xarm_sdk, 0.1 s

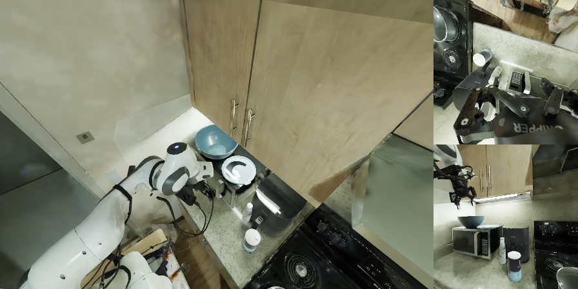R 392 113 445, 19 -13 -97, -25 95 -18, 88. Camera 201 -239 1208, 41 55 -72, 80 -60 0
arm.set_servo_cartesian([392.0, 112.9, 445.2, -169.6, 8.2, -163.8])
arm.set_gripper_position(846)

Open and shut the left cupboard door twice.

arm.set_servo_cartesian([414.2, 126.6, 486.5, -171.5, 22.4, -163.3])
